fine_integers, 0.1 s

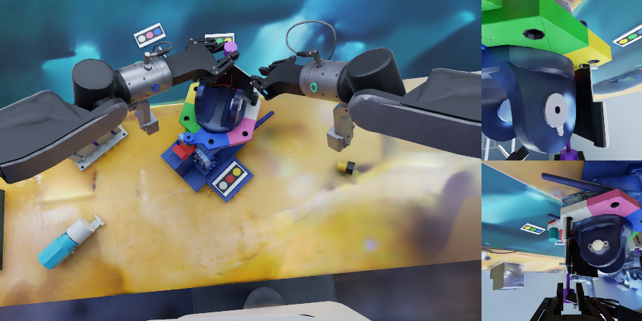R 471 -43 224, 49 55 -68, -65 75 13, 16. L 525 13 228, 46 -78 -43, 86 51 0, 23. Camera 151 -13 854, 25 3 -97, -9 -99 -6
47087,-4324,22415,-7661,22463,5052,1551,52465,1314,22803,10297,18027,-6549,2272

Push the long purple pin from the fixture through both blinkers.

47086,-4325,22414,-7660,22464,5050,1602,52485,1443,21743,10313,18030,-6532,0
